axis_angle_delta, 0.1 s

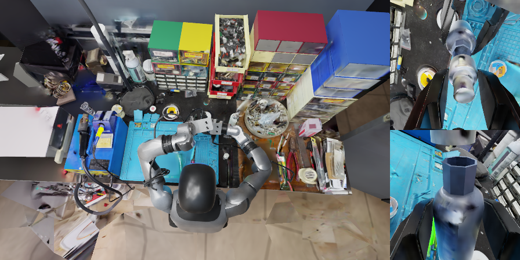R 344 10 103, 20 96 -20, 88 -8 47, 43. L 308 30 167, 44 -18 -88, -88 -26 -39, 28. Camera -30 11 1007, 36 2 -93, 5 -100 0

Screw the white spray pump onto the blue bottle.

right position: 0.0 0.0 0.0; gripper: 2.6
left position: 0.5 -0.9 -0.3; rotation: -0.58 0.81 -0.04 1.2; gripper: 2.2
